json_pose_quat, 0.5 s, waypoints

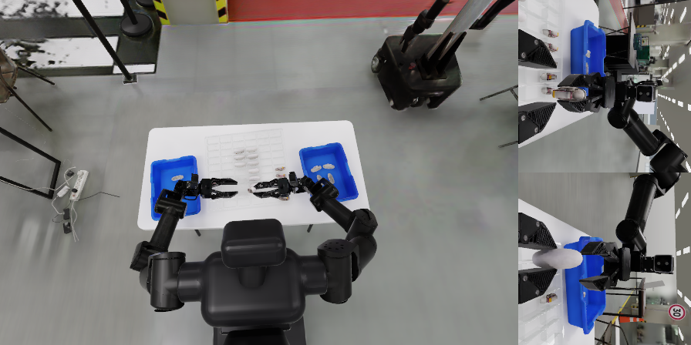R 378 -21 155, -2 99 -17, 100 1 -1, 22. L 390 72 175, 3 -98 -17, -100 -3 2, 40. Camera 6 -22 1328, 37 -2 -93, -5 -100 0
{"right": {"position": [0.378, -0.021, 0.155], "rotation": [0.462, -0.539, -0.542, -0.450], "gripper": 0.022}, "left": {"position": [0.390, 0.072, 0.175], "rotation": [0.453, 0.554, -0.529, 0.457], "gripper": 0.040}}

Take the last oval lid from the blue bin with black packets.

{"right": {"position": [0.387, -0.035, 0.150], "rotation": [0.389, -0.585, -0.600, -0.384], "gripper": 0.000}, "left": {"position": [0.433, 0.139, 0.171], "rotation": [0.379, 0.616, -0.572, 0.386]}}
